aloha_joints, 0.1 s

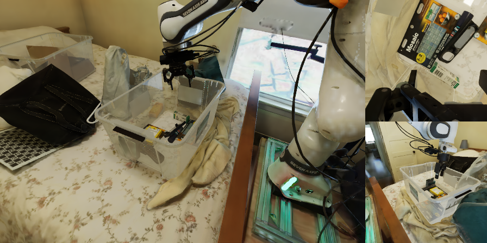R joints -11 20 -1 -105 -5 111 54, 552 -134 272, -24 -3 -97, 86 45 -23, 82. Camera 233 568 670, 31 -73 -62, -90 -44 7
[-0.187, 0.353, -0.021, -1.840, -0.087, 1.931, 0.947, 0.94]

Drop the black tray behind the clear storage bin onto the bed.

[-0.185, 0.485, -0.044, -1.726, -0.077, 1.894, 1.076, 0.89]
